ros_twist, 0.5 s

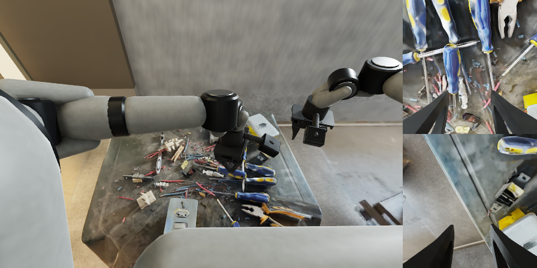R 466 -239 124, -1 0 -100, 34 94 0, 37. L 382 -26 116, -6 -13 -99, -93 36 1, 44. Base. Camera 63 61 563, 69 0 -72, -1 -100 -1

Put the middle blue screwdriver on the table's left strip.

right_twist: {linear: {x: 0.000, y: 0.000, z: 0.000}, angular: {x: 0.00, y: 0.00, z: 0.00}}
right_gripper: {position: 0.037}
left_twist: {linear: {x: 0.000, y: 0.000, z: 0.000}, angular: {x: 0.00, y: 0.00, z: 0.00}}
left_gripper: {position: 0.044}
cmd_vel: {linear: {x: 0.035, y: -0.009}, angular: {z: -0.001}}
